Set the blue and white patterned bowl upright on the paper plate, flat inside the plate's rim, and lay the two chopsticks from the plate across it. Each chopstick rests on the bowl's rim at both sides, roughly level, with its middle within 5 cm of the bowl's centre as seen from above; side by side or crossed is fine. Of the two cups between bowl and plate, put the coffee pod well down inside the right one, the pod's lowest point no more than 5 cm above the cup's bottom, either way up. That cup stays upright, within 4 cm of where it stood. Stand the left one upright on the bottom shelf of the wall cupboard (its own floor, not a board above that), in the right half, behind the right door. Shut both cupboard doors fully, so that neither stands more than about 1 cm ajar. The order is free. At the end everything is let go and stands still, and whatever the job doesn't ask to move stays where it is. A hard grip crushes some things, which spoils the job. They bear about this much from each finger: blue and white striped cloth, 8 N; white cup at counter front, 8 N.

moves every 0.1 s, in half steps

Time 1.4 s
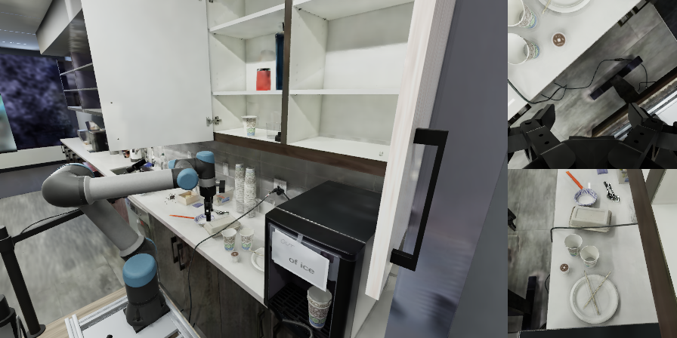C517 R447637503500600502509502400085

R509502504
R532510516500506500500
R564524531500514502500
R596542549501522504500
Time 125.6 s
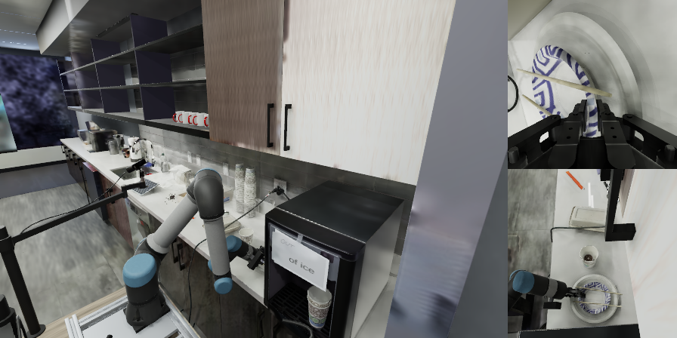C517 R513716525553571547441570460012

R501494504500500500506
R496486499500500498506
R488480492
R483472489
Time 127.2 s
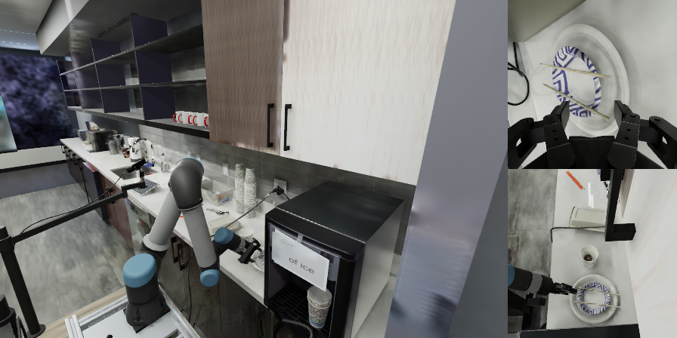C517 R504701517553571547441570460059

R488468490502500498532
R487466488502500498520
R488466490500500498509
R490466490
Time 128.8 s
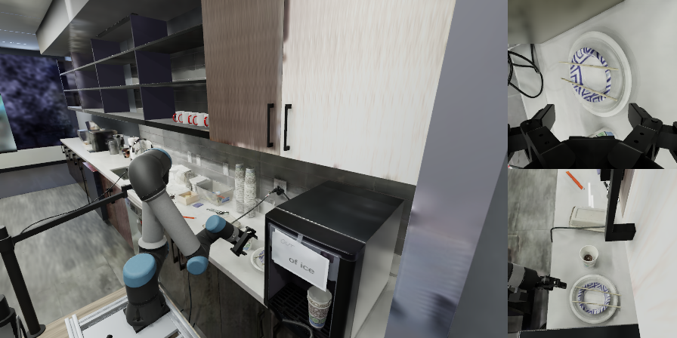C517 R497682511553571547442571460085

hold
hold
hold
hold
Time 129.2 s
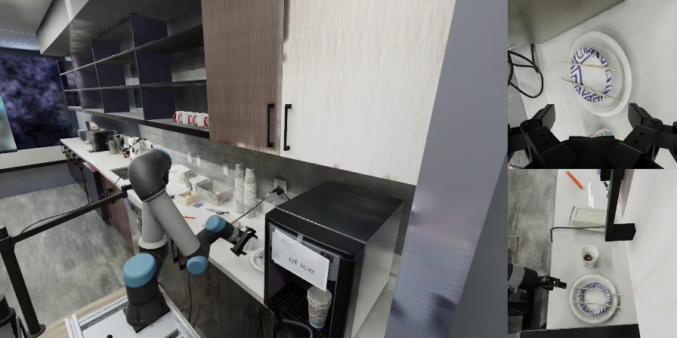C517 R497682511553570547442571460085

hold
hold
hold
hold
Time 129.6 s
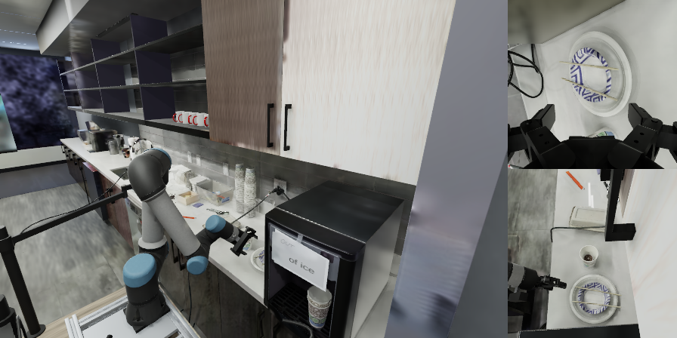C517 R497682511553570547442571460085

hold
hold
hold
hold
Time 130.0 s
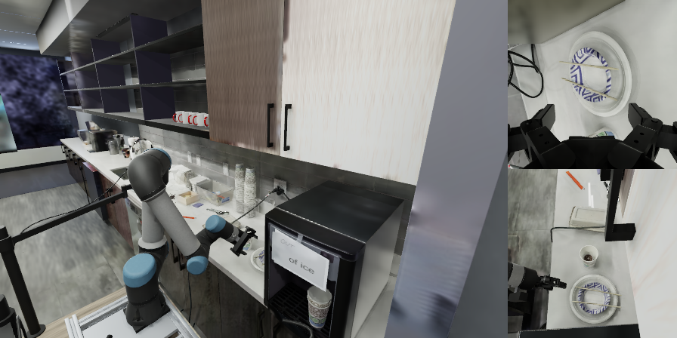C517 R497682511553570547442571460085

done
